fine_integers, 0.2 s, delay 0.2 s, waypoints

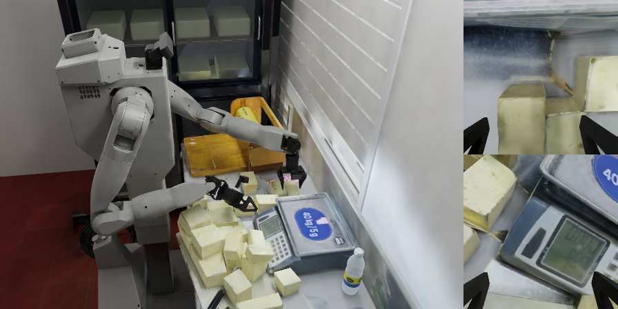R 437 -237 134, 76 3 -64, 34 -87 36, 89. L 660 -105 110, -2 -24 -97, -100 6 1, 79. Camera 167 -1532 1306, 12 82 -56, 99 -15 0
43736,-23734,13401,25921,7092,12170,8918,65999,-10532,11024,20275,-21463,2403,7906

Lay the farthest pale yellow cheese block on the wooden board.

43538,-23700,13201,25923,7090,12171,8918,67067,-11501,10624,20084,-21432,2568,7899
